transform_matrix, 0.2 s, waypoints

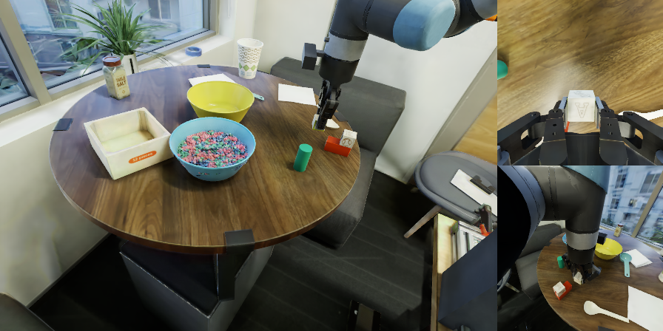R 492 -72 63, 0 0 -100, 42 -91 0, 29. Camera 352 516 392, 36 -66 -66, -83 -56 10
matrix: 0.907 0.421 -0.004 0.492 0.421 -0.907 -0.004 -0.072 -0.005 0.002 -1.000 0.063; gripper: 0.029

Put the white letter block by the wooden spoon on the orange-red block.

matrix: 0.937 0.348 -0.004 0.477 0.348 -0.937 -0.004 -0.067 -0.005 0.002 -1.000 0.065; gripper: 0.000
